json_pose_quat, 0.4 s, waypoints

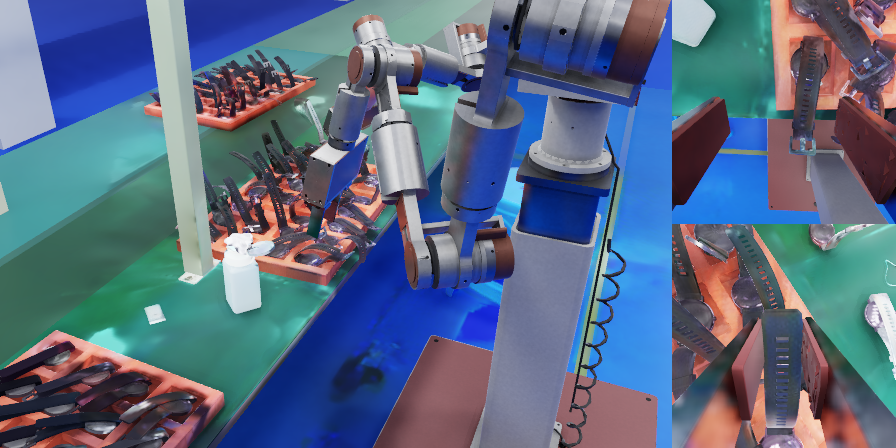R 518 -223 109, 42 -43 -80, -50 -84 20, 19. L 384 195 130, 22 4 -97, 2 -100 -4, 60. Camera -66 1113 701, 36 -79 -49, -91 -42 0
{"right": {"position": [0.518, -0.223, 0.109], "rotation": [0.171, 0.921, -0.222, 0.270], "gripper": 0.019}, "left": {"position": [0.384, 0.195, 0.130], "rotation": [0.019, -0.994, -0.007, -0.111], "gripper": 0.060}}

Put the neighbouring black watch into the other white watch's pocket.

{"right": {"position": [0.510, -0.216, 0.123], "rotation": [0.158, 0.931, -0.120, 0.305], "gripper": 0.007}, "left": {"position": [0.424, 0.218, 0.181], "rotation": [0.009, -0.995, -0.017, -0.096]}}
